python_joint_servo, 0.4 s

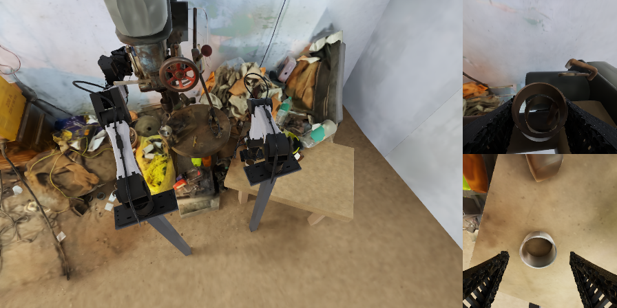R joints -13 193 88 25 -1 -2, 302 -306 50, 16 -2 -99, -18 -98 -1, 92. L joints 2 166 133 39 26 -92, 742 194 602, 91 -41 8, -8 3 100, 62. Camera -341 49 1240, 51 -18 -84, -33 -94 0
right.servo_j([-0.219, 3.377, 1.541, 0.430, -0.022, -0.038])
right.gripper.move(0.092)
left.servo_j([0.035, 2.906, 2.325, 0.674, 0.452, -1.599])
left.gripper.move(0.062)

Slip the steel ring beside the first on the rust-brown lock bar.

right.servo_j([-0.220, 3.441, 1.623, 0.394, -0.024, -0.048])
right.gripper.move(0.093)
left.servo_j([-0.008, 2.913, 2.351, 0.673, 0.443, -1.599])
left.gripper.move(0.021)
